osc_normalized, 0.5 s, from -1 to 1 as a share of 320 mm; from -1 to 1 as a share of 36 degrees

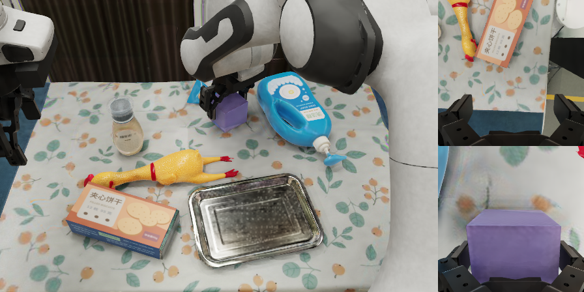R 643 -63 39, 0 0 -100, -56 83 0, 85. L 325 254 302, -1 -1 -100, -100 -3 1, 85. Camera -100 -16 766, 65 -2 -76, -4 -100 0

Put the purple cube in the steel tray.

[-0.001, -0.001, 0.002, 0.000, 0.000, 0.000, 0.27, 0.000, 0.000, 0.000, 0.000, 0.000, 0.000, -1.00]
